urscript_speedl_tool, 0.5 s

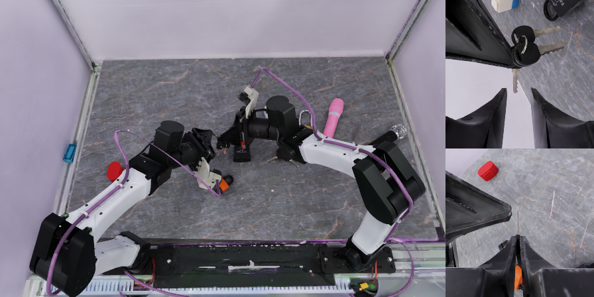R -26 818 480, -92 26 29, 38 46 80, 5. L -68 815 471, 68 55 48, -46 83 -31, 24. Camera 979, -3 88 47, 100 3 0

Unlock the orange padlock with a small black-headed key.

speedl(in_tool([0.099, 0.147, 0.057, 0.00, 0.00, 0.00]), a=5) # right
rq_move(255) # right
speedl(in_tool([0.030, 0.016, -0.073, -0.24, -0.23, -0.59]), a=5) # left
rq_move(30) # left
